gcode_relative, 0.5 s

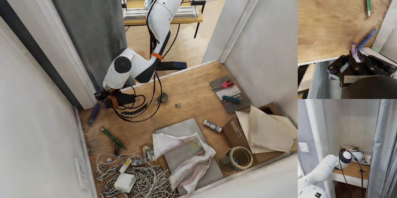R 714 -334 51, -5 -39 -92, 37 -86 34, 29. Camera 1199 -128 993, -45 2 -89, 6 100 0

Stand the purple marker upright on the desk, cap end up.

G91 G1 X2.2 Y-5.1 Z-15.6 A0.1 B0.4 C-0.6 S29.1
